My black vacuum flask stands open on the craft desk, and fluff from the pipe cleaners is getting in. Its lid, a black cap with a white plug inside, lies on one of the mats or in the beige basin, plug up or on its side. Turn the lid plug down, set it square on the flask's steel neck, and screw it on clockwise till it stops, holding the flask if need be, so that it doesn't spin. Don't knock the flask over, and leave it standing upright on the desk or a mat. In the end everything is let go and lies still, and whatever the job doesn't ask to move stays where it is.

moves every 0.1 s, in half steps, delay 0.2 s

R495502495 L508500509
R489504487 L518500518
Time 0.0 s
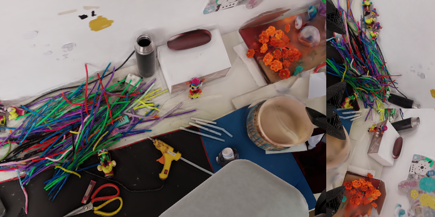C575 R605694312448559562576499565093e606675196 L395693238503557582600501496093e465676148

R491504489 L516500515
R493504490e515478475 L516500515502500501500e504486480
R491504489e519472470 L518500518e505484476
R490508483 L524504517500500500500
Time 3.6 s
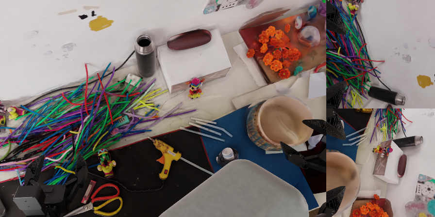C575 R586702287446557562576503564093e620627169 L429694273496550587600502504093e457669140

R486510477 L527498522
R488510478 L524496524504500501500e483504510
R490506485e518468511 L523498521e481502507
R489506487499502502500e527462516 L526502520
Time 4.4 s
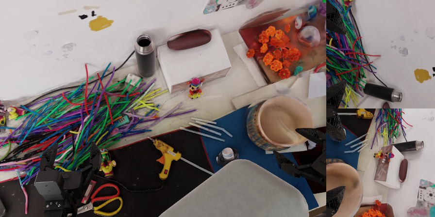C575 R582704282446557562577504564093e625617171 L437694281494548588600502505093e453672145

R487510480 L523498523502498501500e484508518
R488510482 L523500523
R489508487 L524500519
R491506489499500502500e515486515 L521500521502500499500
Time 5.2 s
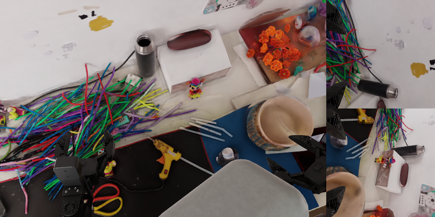C575 R577706277444556562576505564093e628612174 L445694289493546588600502507093e452677152

R491510489499502502500 L525500522502500499500e492508521
R491510489e510496509 L524500524
R492508491e513496512 L521500521502500501500
R489510488 L521500521
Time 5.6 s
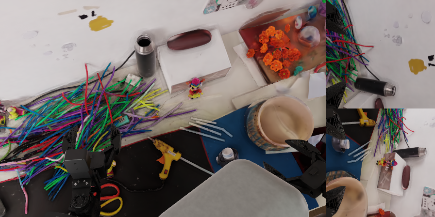C575 R575708275444556562577505564093e627612174 L449694293492545589600502508093e451679157

R490512491 L523500521502498499500
R490512493 L524500524
R491512495 L526500524e495510526
R491512495499500502500 L523498523502500501500e493508525
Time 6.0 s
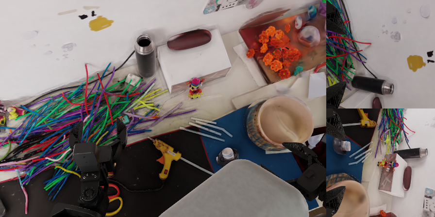C575 R574710273445556562577506564093e629612175 L453694297491544589600502509093e452682161

R490512493 L523498523
R490512493 L524500524
R491510495e508506509 L521500521502500499500
R492510498e510508509 L519500520
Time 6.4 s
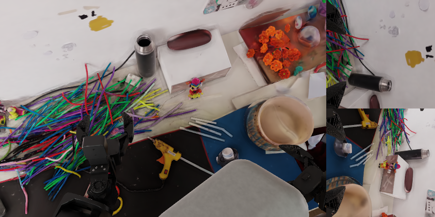C575 R571712271444556561577506564093e629614175 L458694302491543590600502510093e452684167

R491514495 L521502523502498501500
R491516495 L522502525
R490516497499500502500 L526502524e493506525
R490514499 L522502525502500499500e491504524
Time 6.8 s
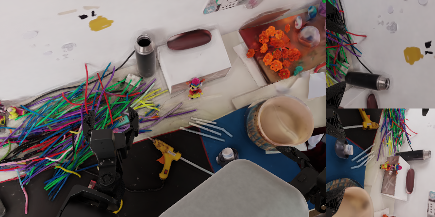C575 R570715271444556561577506564093e629616175 L461694306489542590599502511093e454686170

R490514499 L520502524
R490516497 L521504523502498501500
R494512498 L516500517
R494512498 L518504518
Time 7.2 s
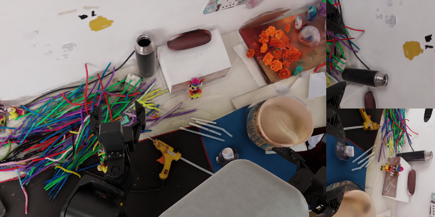C575 R568717270444555561577507564093e629619176 L465695310489541591599501511093e453687175

R492514498 L514506523e490502522
R490518497 L518506526e488502526
R490518497499500502500 L516506525502500501500
R492518498 L518508526
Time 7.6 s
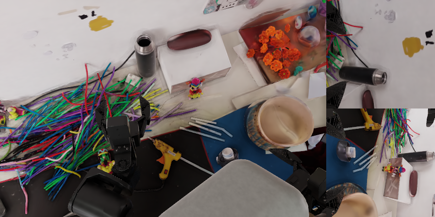C575 R567720269444555561577507564093e629622176 L468696315488541591599501512093e454688180

R492516498 L518508524502498501500
R490514499 L517506521
R490514499 L517508521e490500522
R490516499 L514508525e485500525
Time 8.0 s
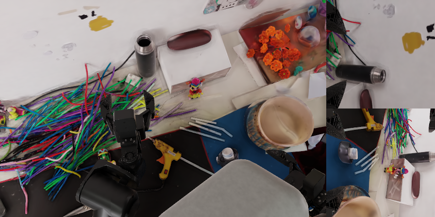C575 R566724269443555561577508564093e628625176 L471698319487539591599501513093e455688184

R492518498 L513510527502500501500
R492518498 L515510527
R490518497501500502500 L516512525502500501500
R490518499 L515510527
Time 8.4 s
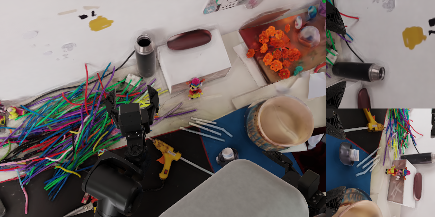C575 R564727268443555561576508564093e628628176 L473700323487539591599501514093e454689188

R492516498 L515510521e487498523
R492512500 L513508520502500501500e485496525
R492512500 L510508524
R492514498 L514512525502498501500
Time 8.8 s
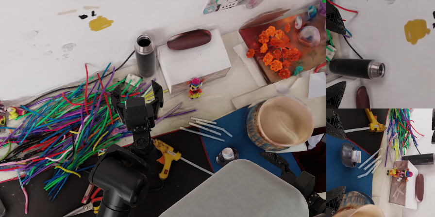C575 R562730268443554561576508564093e627631176 L476702328486538592599501514093e455689192

R492516498 L516510525
R494514498 L516510523e492496529
R494512500 L514508523e485494531
R494512500 L510506524
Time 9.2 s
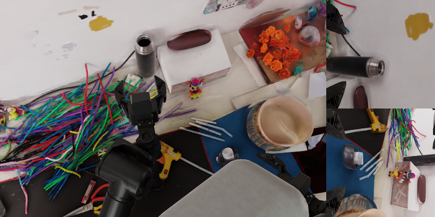C575 R561733267442554561576508564093e626634176 L479704332485537592599501516093e455689196

R496508501 L507506512
R496506501 L507504512502500501500
R496506501 L508504515e488496520
R496508499499502502500 L510506515e485494523
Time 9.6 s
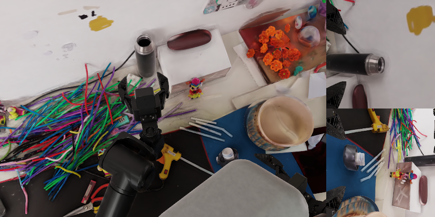C575 R560734267442554561576508564093e626636177 L480705336485537592599501516093e454688200

R496508499 L506504514
R496508499e506506508 L505504512
R496506501e508506509 L507504510502498501500
R496506499 L507502510
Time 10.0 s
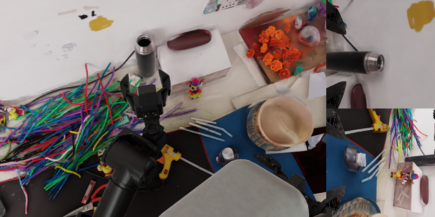C575 R559736267443554562577509563093e625637177 L482707338485536592599501516093e453687204

R496504499 L508504509e482492520
R496504501 L504502509e476490520
R496504501 L501502511
R498506499 L504504507
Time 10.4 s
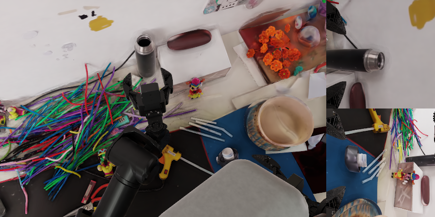C575 R559737267443554562577509564093e626638178 L483707340484535592599501517093e453687206

R498506499 L505502505
R498504501 L504500507
R498504501 L504500507e487492515
R498504499 L504500507e484492518
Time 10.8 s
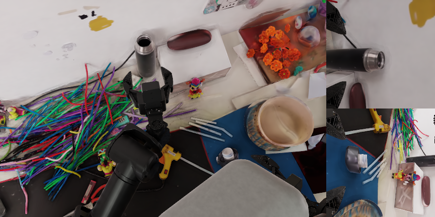C575 R558738267442554561577509564093e626639178 L483708341484535592599501517093e451686208

R498504499 L504502509
R498504499 L504504507
R498506501 L504502507
R496506501 L506500508
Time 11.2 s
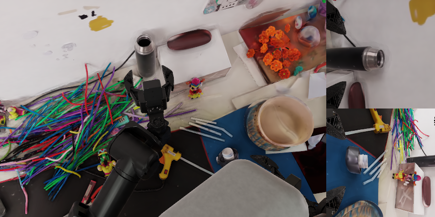C575 R558739267442554561577509564093e625639178 L484709343484535592599501517093e450685210

L503498505e490494512
Le489494509
hold
hold
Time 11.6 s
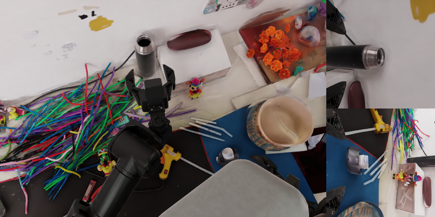C575 R558739267442554561577509564093e625640178 L485709343484535592599501517093e450685211

hold
R495500505498500501500 L499504512502498501500
R490500507 L495506524
R487496509 L500506523
R487498509 L497504524
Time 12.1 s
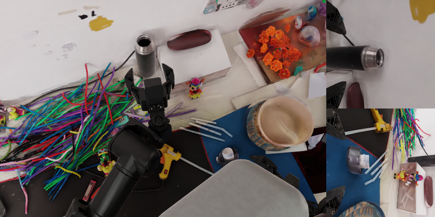C575 R557740267443555561577510563093e625641178 L484709345483535592598501517093e450684212

R487500511 L496504528e495490526
R484500512499498502500 L493506531e492488529
R487500509 L495504526
R486504513 L497508524
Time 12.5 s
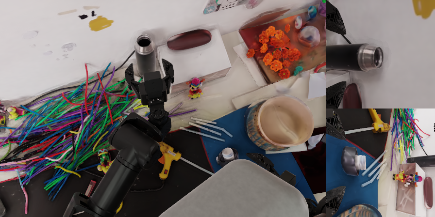C575 R555740269442555561577510563093e625642179 L483711350483535592598501517093e450683216

R484508514 L499508525
R484504514 L498506522
R487508511 L496506522e493488523
R486510513 L495506526e492486527
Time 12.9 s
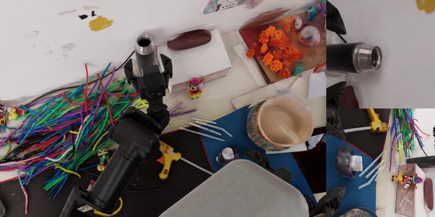C575 R552741271442554560576511564093e624645180 L483713355483535592598501517093e451682221

R490510512 L494506521
R490508512 L496508520
R488510511 L500506521
R491506508498500499460 L500502515501500498460
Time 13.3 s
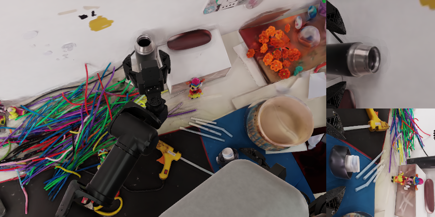C575 R550743273441554560576511564093e623648181 L481714359483535592598501518093e451680225

R497502503498500499460 L501498504501500498460e493494509
R499498502500500500460 L500498500501500498460e492494506
R499498502502500501460 L499498502502500501460
R500498500502500501460 L499500502502500501460
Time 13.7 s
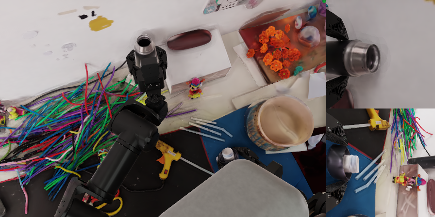C575 R549744274442555560576511564070e623650182 L482715361484535592598500517069e451679226

R500500500500500500460 L500500500499500502460
R500500500500500500460 L500500500500500500460
R502486499 L501492498
R505474497 L501484496
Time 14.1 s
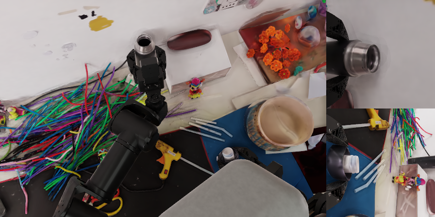C575 R549744274442555560576511564068e623650182 L482714361484534593598501517067e451679227

R507474498 L502480494
R507476498 L502474494
R507474498 L500470494e478490504
R509472498 L500468492e476490506
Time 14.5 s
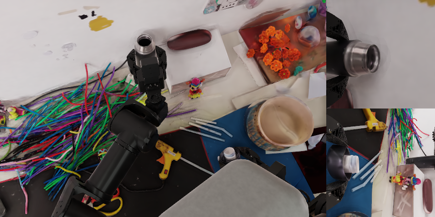C575 R549740274442554560576511564068e624647181 L482712360484535592599501517067e449678226

R507478498 L499468496
R507482498 L501468496
R507480498 L502468494
R507478498 L500462494
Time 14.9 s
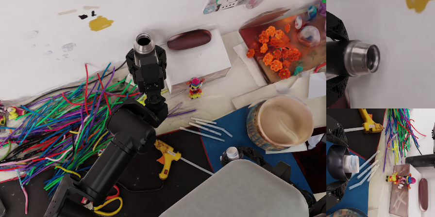C575 R550735274442554560576511564068e625643180 L482708358484535592598500517067e446677227

R505478497 L500462494
R505484497 L499468496
R507482498 L499468496
R507480498 L499466496e483488508
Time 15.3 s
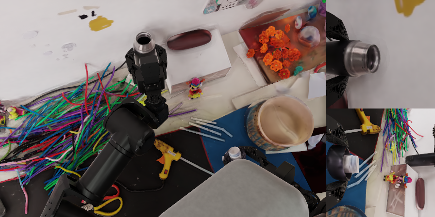C575 R551731273442554560576511564068e627639179 L482702356484535592599501517067e443676226

R507478498 L499462496e481488507
R505482497 L499466496
R502490499 L501482498
L498490501
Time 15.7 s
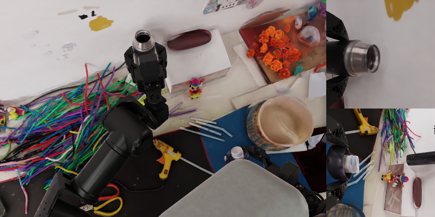C575 R552727273442554560576511564068e627636178 L482697355484535592599500517067e441675227

L498494501
L499494502
L499494502
L499494502
L499494502
L499494502
L499496502
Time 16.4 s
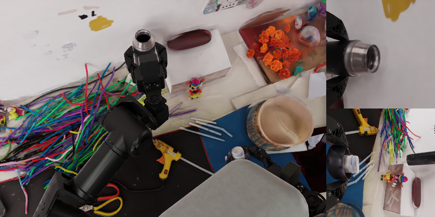C575 R552726273442555560576511564068e628635178 L482696355484535592599500517067e441675227

hold
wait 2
R509494505505498491490 L503500488500504500490
R518488509509494482490 L506500479500508500490
R520482512510492480490 L508504473498510499490
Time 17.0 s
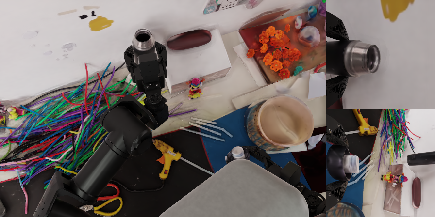C575 R553726273442555560576510564068e628635178 L482695355484534593599500517067e440675227

R512488508506494487490 L506510479498506501490
R509490505505496491490 L506506479500506500490
R509492505505496491490 L508508471500508500490
R509490505505496489490 L507508467498510499490
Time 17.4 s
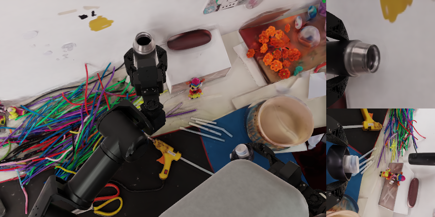C575 R556724275446558561574497568068e630631179 L483694351489533594599500511067e436675223

R509492505507496490490 L507506467498512499490
R509492505507496490490 L507506467500512500490
R509492505505496489490 L507508467500510500490
R507492504504496493490 L508508471498508501490
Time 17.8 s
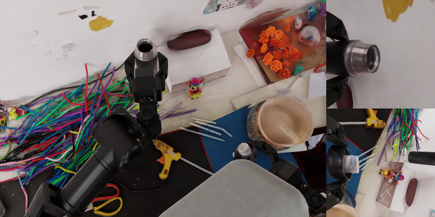C575 R558722276449559562572490569068e631630179 L484694346495533594600500505067e433674220

R507492504504498493490 L508506473498508499490
R509494505505498491490 L508506471500510500490
R507490506507496491490 L507508467500512500490
R509492507507496491490 L508508465498512499490
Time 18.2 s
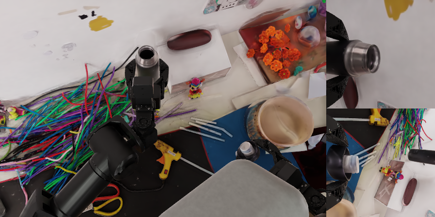C575 R560721277451560563569483570068e632628180 L486694341501533594600500499067e429674216

R509492505505496489490 L507506467498510499490e488502470
R509492505505496489490 L509506467500510500490e490502468
R507490504507496491490 L507506469500510500490
R507492504507496491490 L508506471498510499490
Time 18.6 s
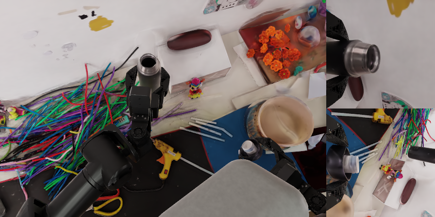C575 R562719278454561564565474571068e632626180 L488695334510532594599499490067e424673210

R507492504507496490490 L513506470498512499490
R509490507507496490490 L517508469498512499490
R509490505507496490490 L515508469500512500490
R509490505507496490490 L517508469500514500490
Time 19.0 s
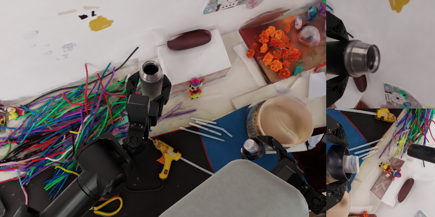C575 R563717279456561566562467571068e633624180 L490695330516532593599499483067e421671206

R507492504507496490490e496494493 L515510469498512499490
R509490507507494490490e494496492 L518508474498512501490
R509490507507496490490 L524508476500514500490
R509490507507496490490 L523508477500516500490
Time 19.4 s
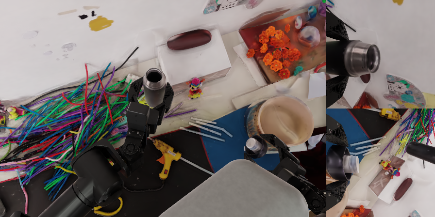C575 R565715280458561568557459572068e633623180 L493695324524532592597499475067e418669203

R507490504507496490490 L521510477498514499490
R509490505508496488490 L523510477498514501490e497500489
R507492504507496491490 L519504483499512502490e501502490
R505492504507496491490 L519506483498512499490
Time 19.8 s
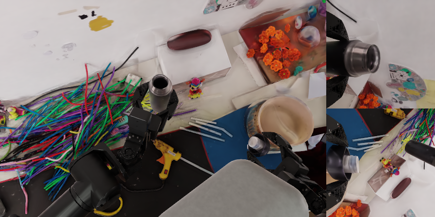C575 R567713282462560570550450571068e633621180 L499696320535532588593500463067e416668201

R507492504509496490490 L522506481498512499490
R505490504509496490490 L523508479500514500490
R503492503507494490490 L525508478500514500490
R503492503507494490490e492498491 L523508479498514499490
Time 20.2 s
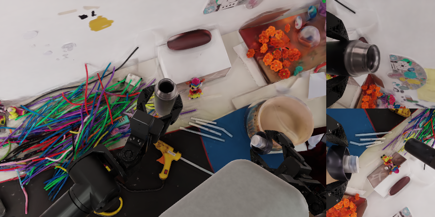C575 R568711283463559572545443569068e633620180 L502696317542532585590499456067e416668200

R503492503507496491490e489500488 L519506483498512499490
R505492504506498493490 L517504484500512500490
R503490505509496492490 L522506481500514500490
R505490505509496490490 L523508479499514502490
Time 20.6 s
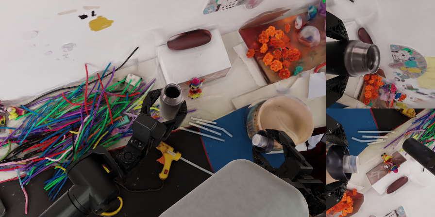C575 R569710283464557574539437567068e633619179 L507697313550532581585499448067e415667200

R503492503509494490490 L523508479499514502490
R503490503509494490490 L523508479498514499490
R504494501507496491490e489498488 L519506483498512499490
R503494503507496491490e487500486 L517506484500510500490
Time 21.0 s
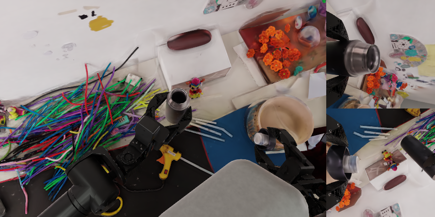C575 R570707285466555576532430564068e633618179 L512698310557532575580499440067e414666201

R503492505509496492490 L519508483500512500490
R505490505509496492490 L523510479498514501490
R505490504509496492490 L522508481498514501490
R505490504509496490490 L522506481500514500490e504504499
